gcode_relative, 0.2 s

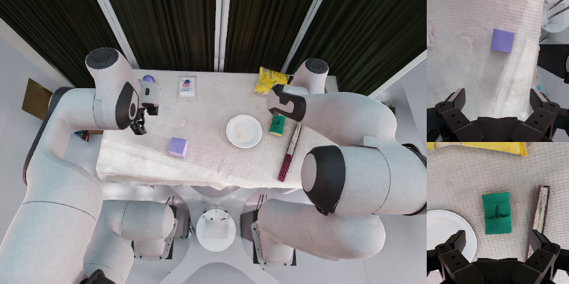R 467 -285 144, 0 0 -100, -28 -96 0, 85. L 332 257 317, 2 -2 -100, -100 -3 -2, 85. Camera -1 10 1060, 33 1 -94, 5 -100 1

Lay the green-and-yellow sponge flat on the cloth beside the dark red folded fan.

T1 G91 G1 X-0.3 Y0.1 Z-0.6 A0.0 B0.0 C0.0 S84.9
